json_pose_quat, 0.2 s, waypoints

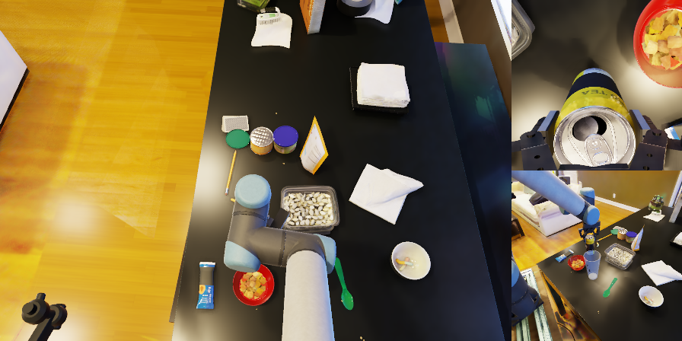R 499 53 154, 0 0 -100, -87 50 0, 54. Camera 199 46 1116, 46 0 -89, 0 -100 0
{"arm": {"position": [0.499, 0.053, 0.154], "rotation": [0.002, -0.500, 0.866, 0.001], "gripper": 0.054}}

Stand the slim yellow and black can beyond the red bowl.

{"arm": {"position": [0.498, 0.054, 0.138], "rotation": [0.000, -0.500, 0.866, 0.002]}}
